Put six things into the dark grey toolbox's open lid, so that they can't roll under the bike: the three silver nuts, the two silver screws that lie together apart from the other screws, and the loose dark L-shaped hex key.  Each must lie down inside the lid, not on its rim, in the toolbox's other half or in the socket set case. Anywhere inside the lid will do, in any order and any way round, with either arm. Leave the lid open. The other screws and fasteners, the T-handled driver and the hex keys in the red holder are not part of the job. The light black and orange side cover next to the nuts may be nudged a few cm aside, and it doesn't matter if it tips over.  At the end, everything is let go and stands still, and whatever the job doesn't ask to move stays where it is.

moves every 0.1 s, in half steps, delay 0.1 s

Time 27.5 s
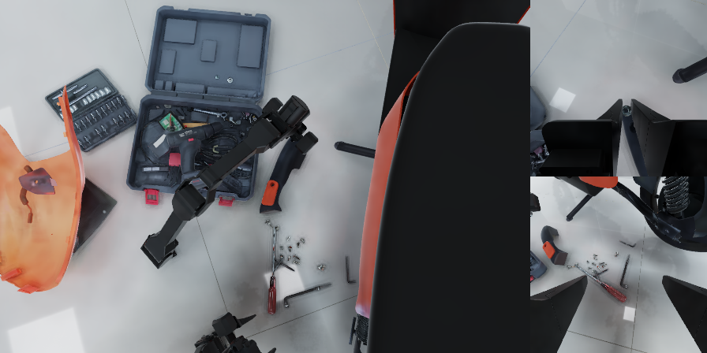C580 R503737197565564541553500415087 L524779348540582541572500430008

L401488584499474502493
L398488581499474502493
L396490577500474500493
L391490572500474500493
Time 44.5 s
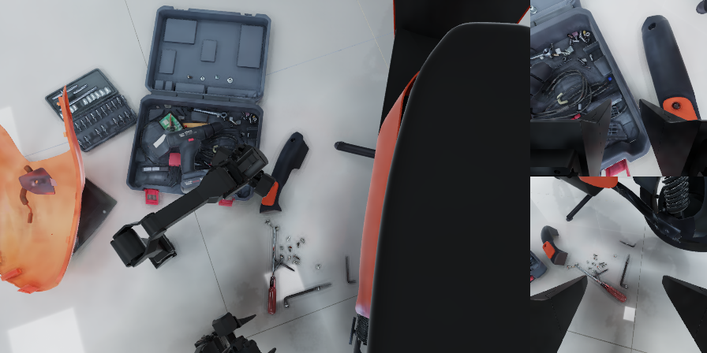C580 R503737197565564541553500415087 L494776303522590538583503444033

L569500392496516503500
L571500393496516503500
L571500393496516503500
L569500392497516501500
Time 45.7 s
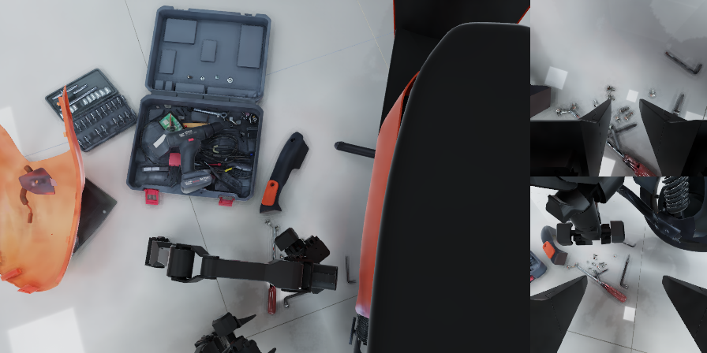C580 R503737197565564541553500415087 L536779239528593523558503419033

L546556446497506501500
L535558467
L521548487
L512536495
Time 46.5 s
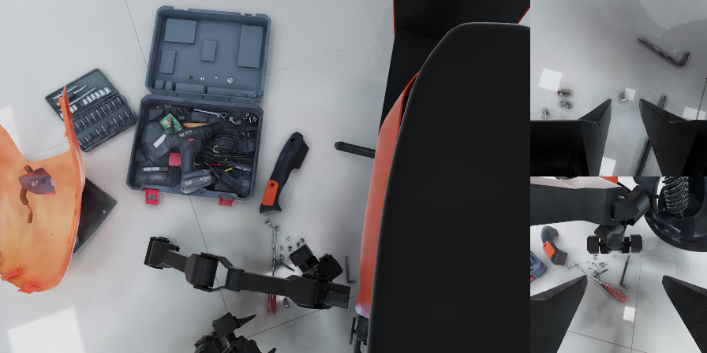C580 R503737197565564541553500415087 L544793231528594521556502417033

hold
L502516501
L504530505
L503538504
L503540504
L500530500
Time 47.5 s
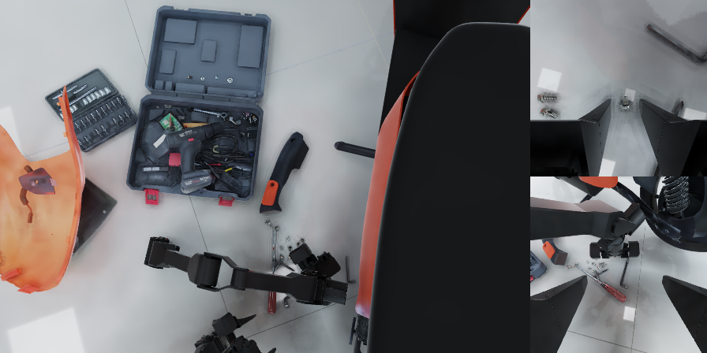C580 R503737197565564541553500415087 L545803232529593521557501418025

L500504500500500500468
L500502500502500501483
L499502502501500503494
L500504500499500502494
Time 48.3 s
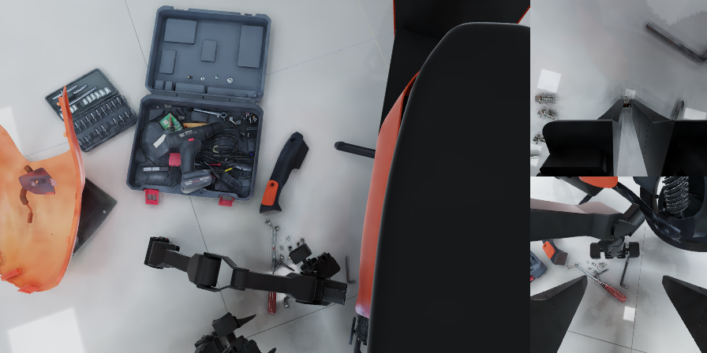C580 R503737197565564541553500415087 L545803232529593522556502417007

hold
hold
L497478501
L493458501
L486422513
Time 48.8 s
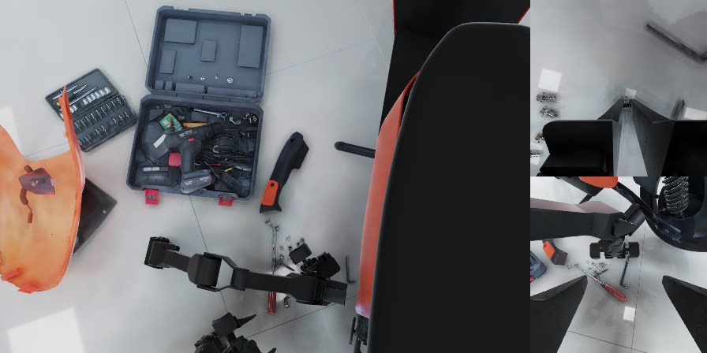C580 R503737197565564541553500415087 L543800232527594522556503417007

L480394523
L471396557502494497494
L465408584503490495494
L462444609505488496494
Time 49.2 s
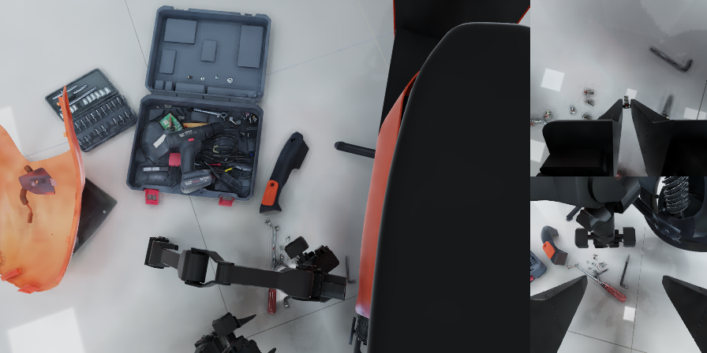C580 R503737197565564541553500415087 L539781242528593523559502419007

L463470621506488494494
L462488626506486494494
L464492626506486494494
L466494627506486494494
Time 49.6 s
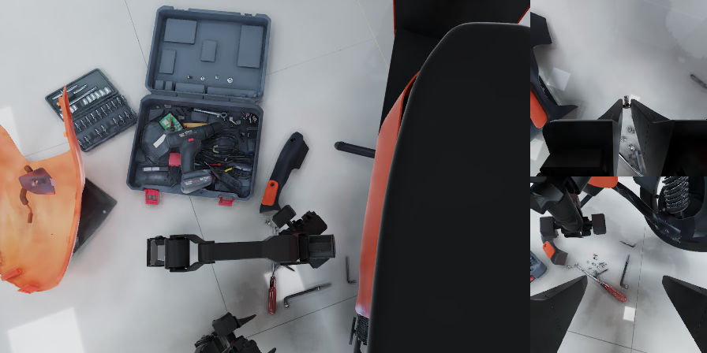C580 R503737197565564541553500415087 L531777267528591529567503425007

L464496626506488494494
L464496626506488494494
L464494626506488494494
L466494627506488494494
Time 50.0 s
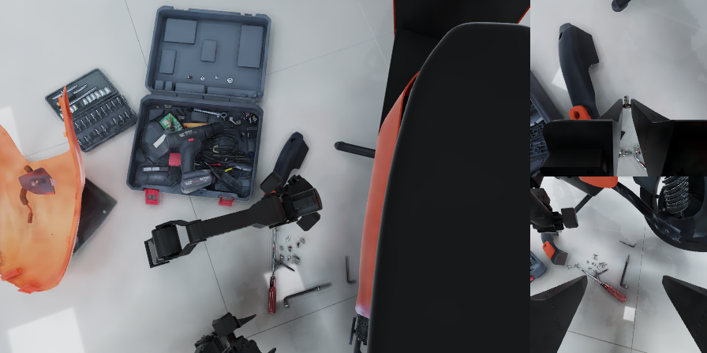C580 R503737197565564541553500415087 L523777295529589536574503433007

L463494628506486494494
L466494627506486494494
L466494627506488494494
L466494627506488494494
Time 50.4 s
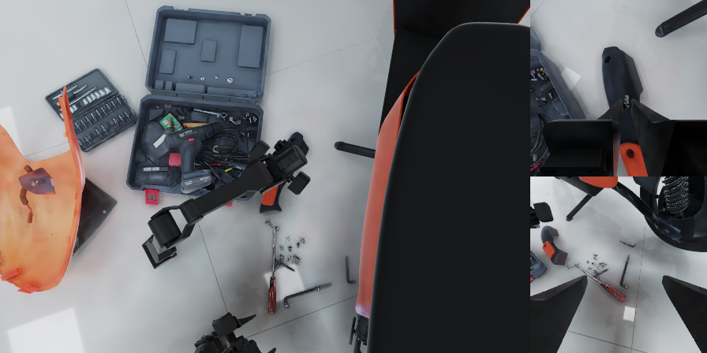C580 R503737197565564541553500415087 L516777318528587540579503439007

L464494626506488494494
L461492627507486495494
L461492627508486493494
L460494626508484493494
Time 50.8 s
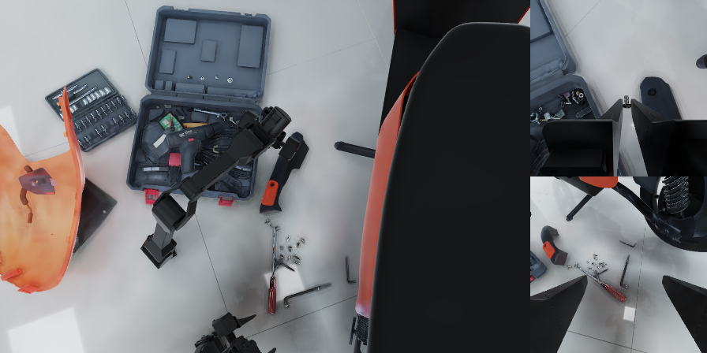C580 R503737197565564541553500415087 L508778343526585546585502447007

L455494626508482493494
L451494621506486494494
L443494619505490496494
L430494610506494497494
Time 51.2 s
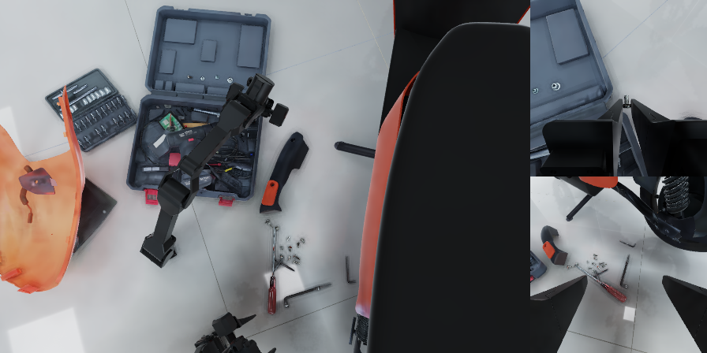C580 R503737197565564541553500415087 L498778368525582552590500456007

L418494603506492497494
L425518586506492497494
L436540574504494497494
L469568547
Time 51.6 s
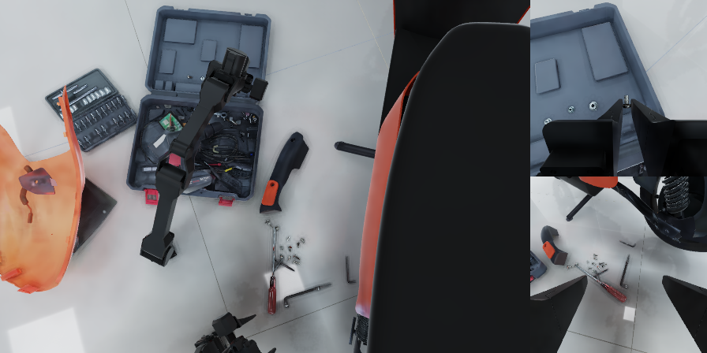C580 R503737197565564541553500415087 L483783386523580555592500461007

L493576528497500501494
L508562514
L506546510
L502530505
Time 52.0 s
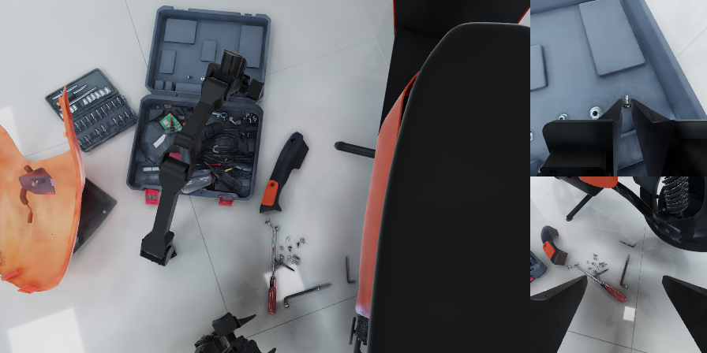C580 R503737197565564541553500415087 L483797389523581554592500461007

L501522503
L502510501500500500526
L501498503500500500526
L499494502500500500521
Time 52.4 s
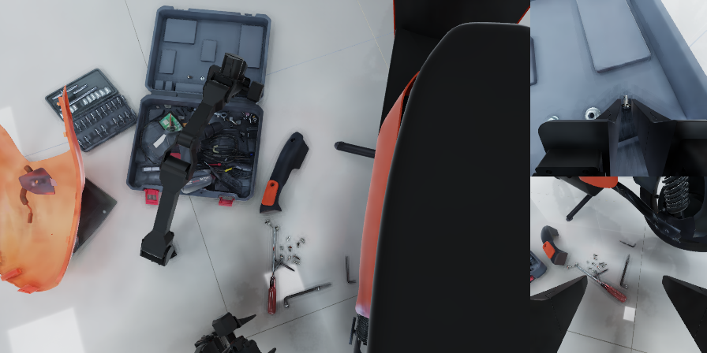C580 R503737197565564541553500415087 L483800389523582553592500461032

L499494502
L502496501
L502494501
hold
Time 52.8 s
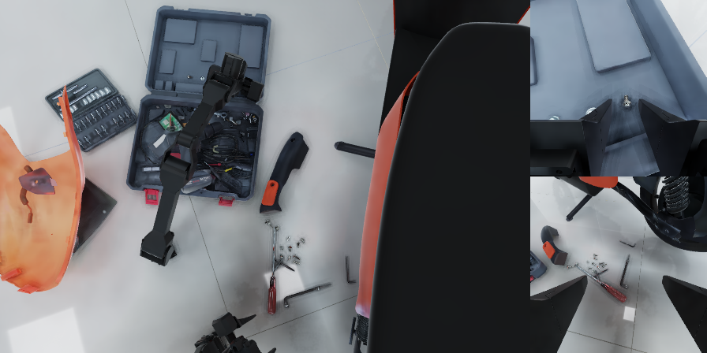C580 R503737197565564541553500415087 L483800389523582553592500461031

hold
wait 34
L497480496
L498458495
L499424481503500499500
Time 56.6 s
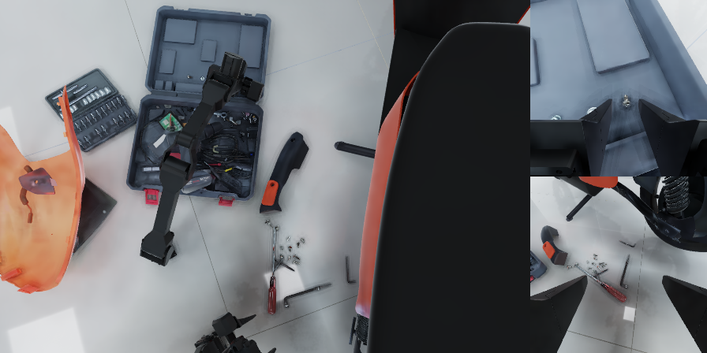C580 R503737197565564541553500415087 L482797389523582553592500461031

L502400467
L516414434503508499500
L534434407503520499500
L547470387501526498500
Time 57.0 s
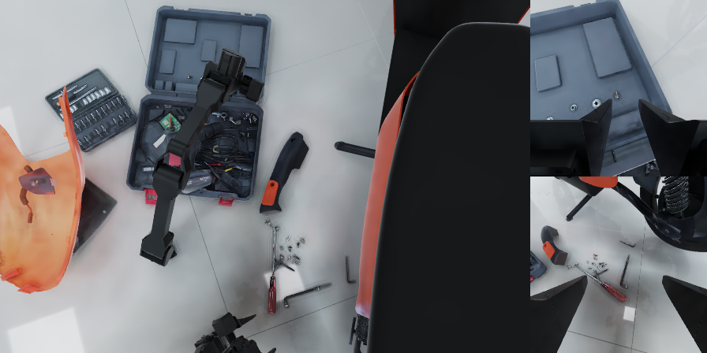C580 R503737197565564541553500415087 L487778375528580553588500453031

L550490381501526498500
L551500380501524498500
L553502381500524500500
L553500381500526500500
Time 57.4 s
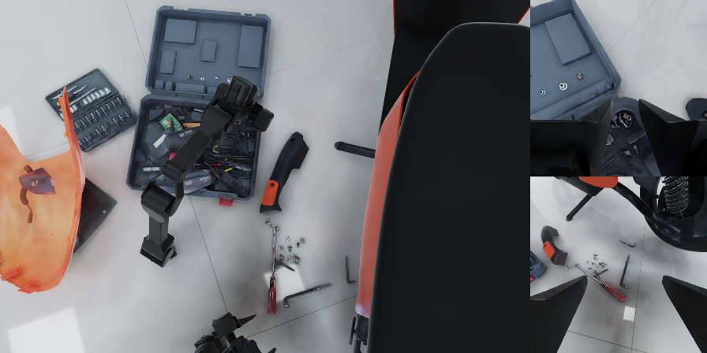C580 R503737197565564541553500415087 L496777354537579549581499441031

L554500379501526498500
L554500379501526498500
L551502380501524498500
L551500380501524498500
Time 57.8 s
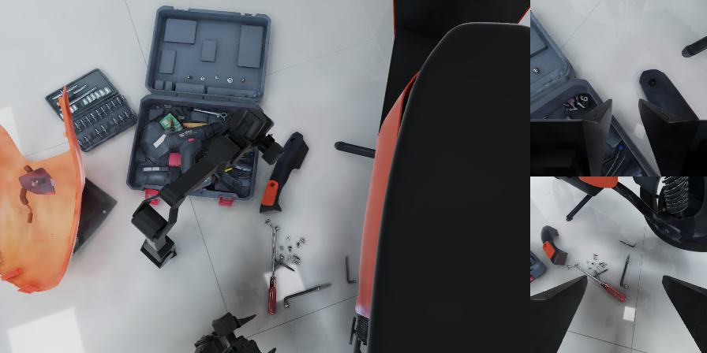C580 R503737197565564541553500415087 L507776329546579541568499427031

L553500381500524500500
L552500382500524500500
L553502381501526498500
L551502380501526498500
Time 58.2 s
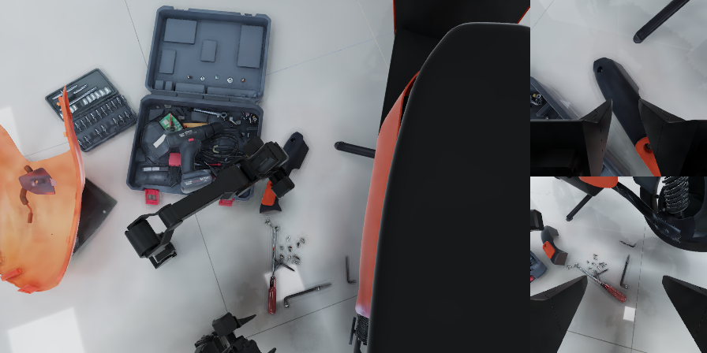C580 R503737197565564541553500415087 L517776305553578533554499416031

L551500380503524499500
L551500380502524501500
L553500381500524500500
L553500381501526498500
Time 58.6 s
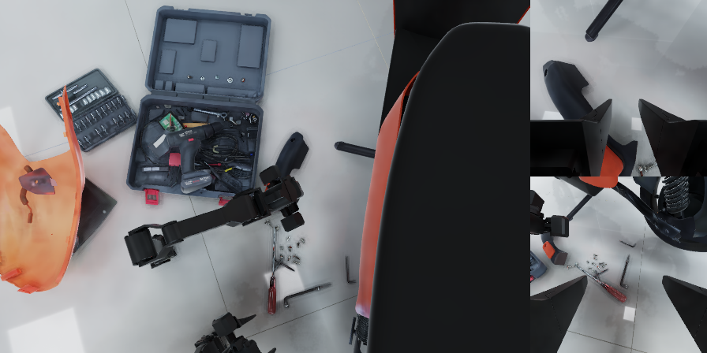C580 R503737197565564541553500415087 L528776281558578524538500408031

L553502381501526498500
L553500381501524498500
L553500381500524500500
L553504381500524500500
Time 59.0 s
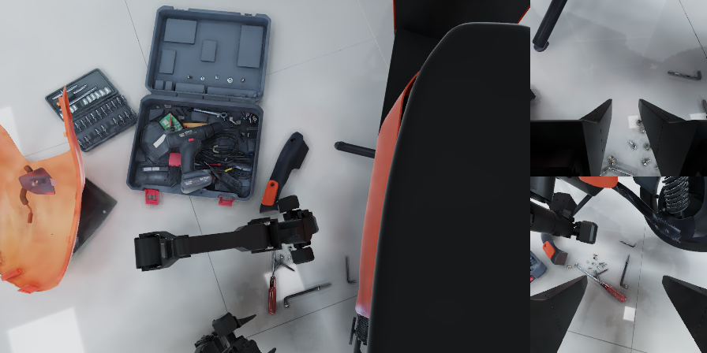C580 R503737197565564541553500415087 L539777257562577514522500402031

L554506381501524498500
L559520386501524498500
L561530390501522498500
L561544403501506494500
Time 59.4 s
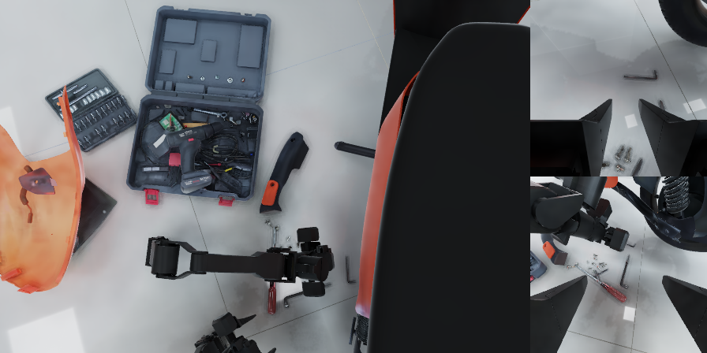C580 R503737197565564541553500415087 L550781234564576503505500400031

L561552415500490491500
L553552438500484491500
L544546454501486494500
L529534473500490496500
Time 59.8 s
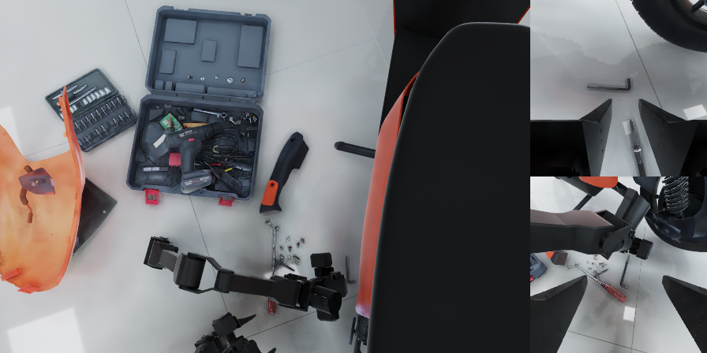C580 R503737197565564541553500415087 L560791220568573509512501401031

L521524479499492497500
L511512492
L504504497
hold
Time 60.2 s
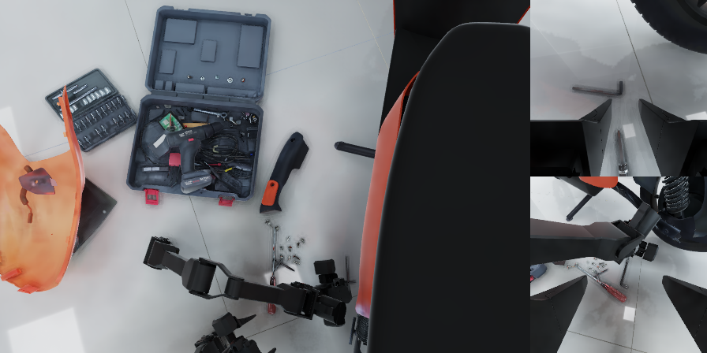C580 R503737197565564541553500415087 L563794218568572511515501401031

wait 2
L536526509
L572550515
L560542515
L529526509
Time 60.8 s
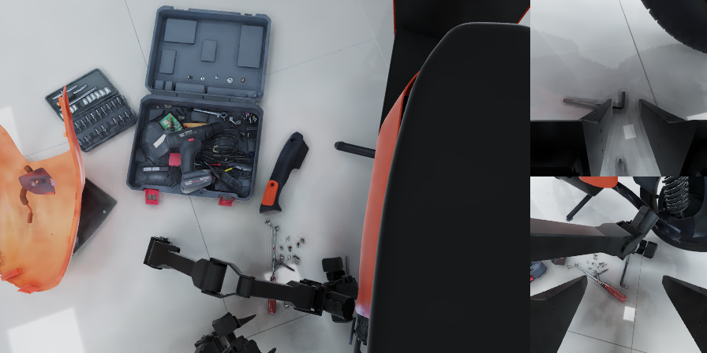C580 R503737197565564541553500415087 L572802220568572512516501401031

L509514500
L504512497
L500512500500502500469
L498510499500502500469
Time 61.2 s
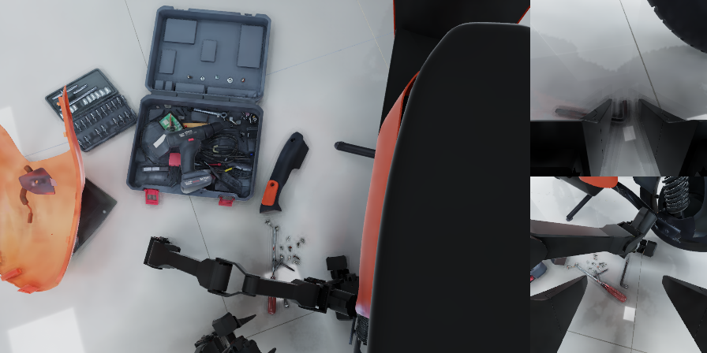C580 R503737197565564541553500415087 L574802219570571510515500401017

L498508503502500501484
L497508505
L497508501
L496508503
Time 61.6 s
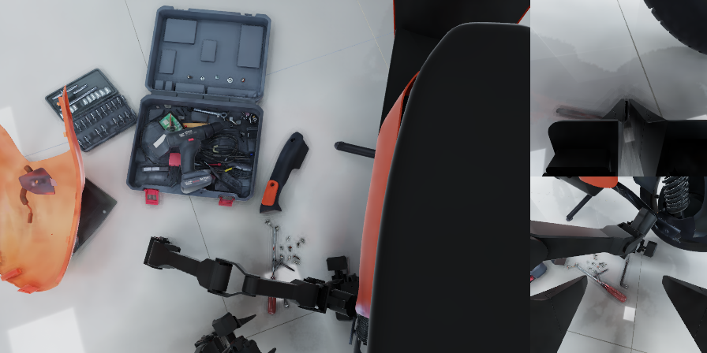C580 R503737197565564541553500415087 L574802219570571511515501401003

L495492502
L489478499
L470466497
L455458491
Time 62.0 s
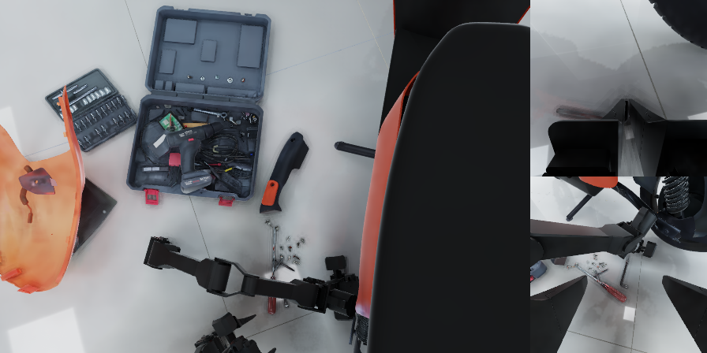C580 R503737197565564541553500415087 L570801220568573512515502401003

L457460490
L466466490
L483480497
L497486498
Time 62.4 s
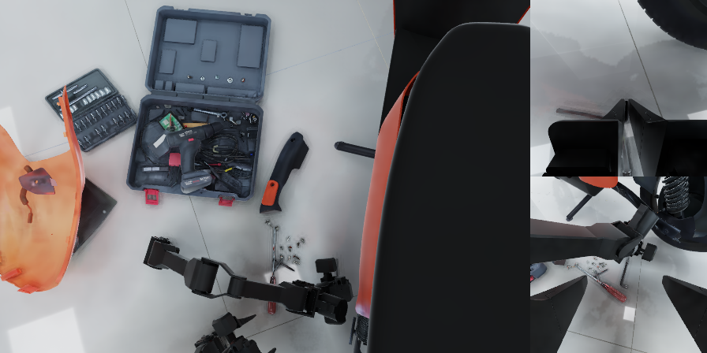C580 R503737197565564541553500415087 L563796218568572512514502401003

L503490499
L504490497
L504490497
L504488497
L501492498
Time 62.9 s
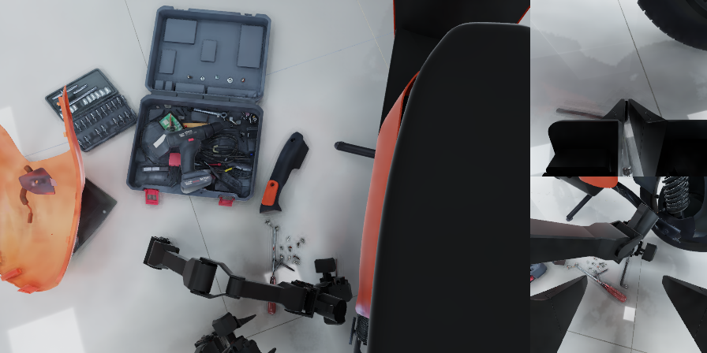C580 R503737197565564541553500415087 L563795218568572512515502401003

L502496501
hold
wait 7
L488488509499502502498
L477470521498506503498
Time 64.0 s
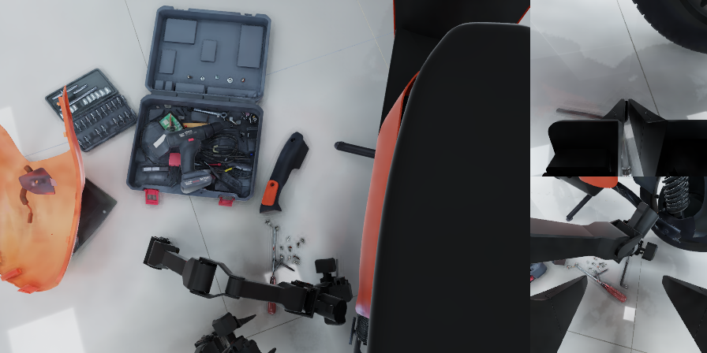C580 R503737197565564541553500415087 L563794219569572511515502401003

L459452546499512506498
L445442566500516509498
L439444585500510509498
L437450598501500507498
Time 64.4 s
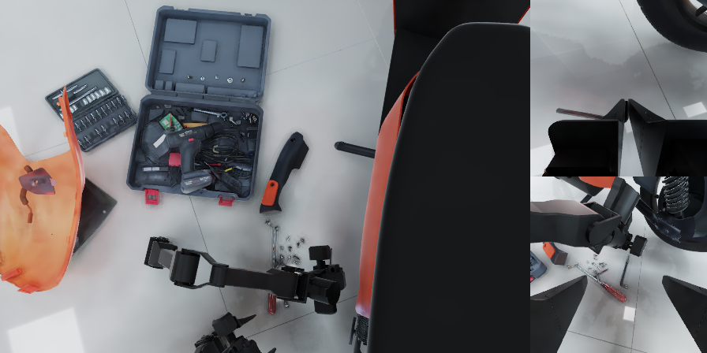C580 R503737197565564541553500415087 L554783231566575505506501400003

L441468611500486504498
L447478617499476502498
L452490620500472500498
L454496623500470500498
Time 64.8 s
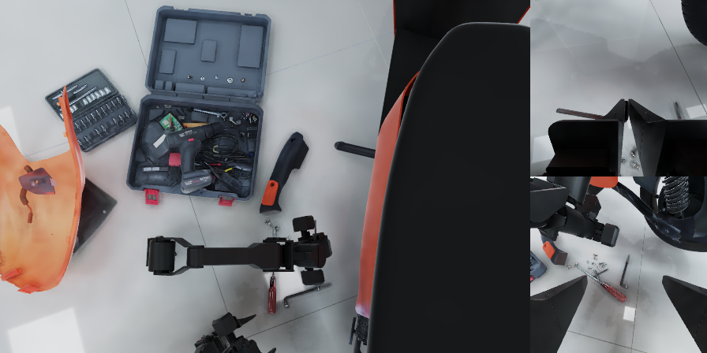C580 R503737197565564541553500415087 L543777254563576513520500402003

L455500626501472498498
L456500624501472498498
L456500624500472500498
L457498623500472500498
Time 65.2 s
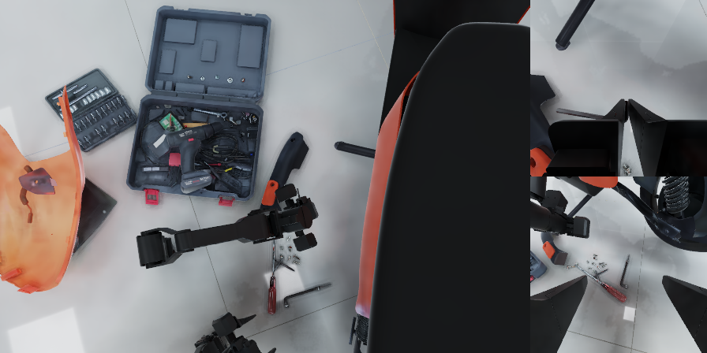C580 R503737197565564541553500415087 L534777279559576527540501408003

L456498624500472500498
L456498624500472500498
L457498623500472500498
L457500623500472500498
